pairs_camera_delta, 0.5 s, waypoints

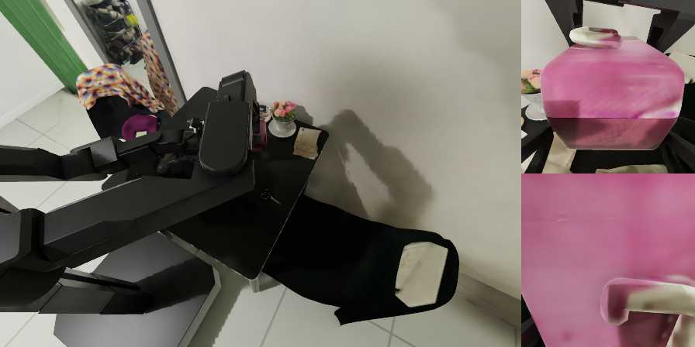R -34 -137 775, 3 39 92, -5 -92 39, 88. L -128 -117 811, 99 -1 11, 7 86 -51, 96. Camera 805, 0 -52 -85

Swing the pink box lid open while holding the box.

R: position x=+0 y=+0 z=+0 rotation rx=+0.0 ry=+0.0 rz=+0.1 grip=-28 | L: position x=+20 y=+5 z=-3 rotation rx=-0.7 ry=+0.4 rz=+0.1
